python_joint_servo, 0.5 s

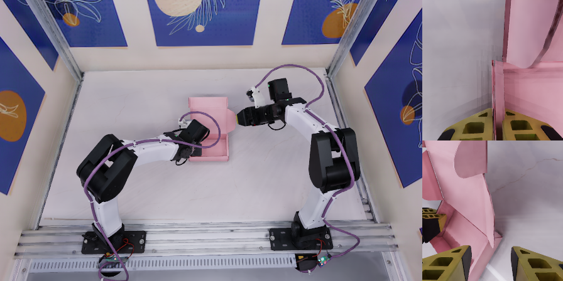R joints 10 103 72 -28 -37 0, 406 -131 119, 30 67 -68, 45 -73 -52, 35. L joints -42 107 62 -18 -20 -36, 349 67 28, 54 -3 -84, -2 -100 2, 6. Camera -179 -11 955, 51 -1 -86, -2 -100 0
right.servo_j([0.175, 1.796, 1.256, -0.491, -0.648, 0.002])
right.gripper.move(0.035)
left.servo_j([-0.736, 1.863, 1.078, -0.311, -0.345, -0.630])
left.gripper.move(0.006)

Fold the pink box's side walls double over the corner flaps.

right.servo_j([0.190, 1.848, 1.232, -0.375, -0.701, -0.003])
right.gripper.move(0.036)
left.gripper.move(0.000)
